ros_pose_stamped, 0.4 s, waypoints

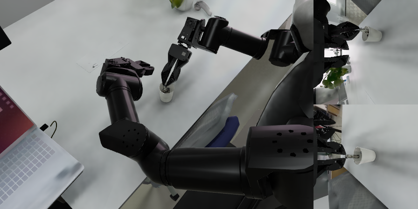R 471 -23 129, -8 72 -69, -99 -12 0, 10. L 559 -23 165, 2 -80 -59, 100 2 0, 16. Camera 100 469 936, 35 -41 -85, -76 -65 0
right_pose: {position: {x: 0.4707, y: -0.0227, z: 0.1287}, orientation: {x: -0.688, y: 0.610, z: 0.294, w: 0.262}}
right_gripper: {position: 0.0097}
left_pose: {position: {x: 0.5593, y: -0.0231, z: 0.1653}, orientation: {x: 0.624, y: 0.638, z: -0.314, w: 0.324}}
left_gripper: {position: 0.0155}

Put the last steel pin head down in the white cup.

right_pose: {position: {x: 0.4716, y: -0.0295, z: 0.0854}, orientation: {x: -0.689, y: 0.612, z: 0.292, w: 0.257}}
right_gripper: {position: 0.0000}
left_pose: {position: {x: 0.5593, y: -0.0231, z: 0.1651}, orientation: {x: 0.624, y: 0.638, z: -0.314, w: 0.324}}
left_gripper: {position: 0.0145}
